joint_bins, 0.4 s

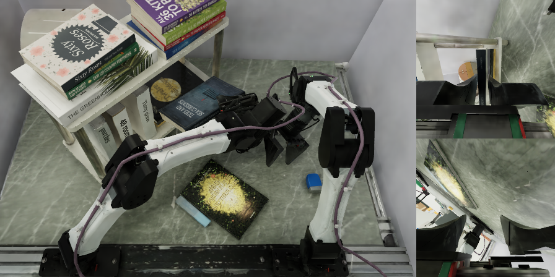R joints 1 121 89 -78 -26 -30, 285 -241 66, -31 44 -84, 35 -77 -53, 86. L joints -60 130 116 -31 -58 35, 398 -70 196, 92 10 -38, -34 -29 -89, 22. Camera -180 6 957, 52 -4 -86, -1 -100 4

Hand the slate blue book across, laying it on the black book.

128 128 128 128 128 128 255 149 133 132 148 139 145 34
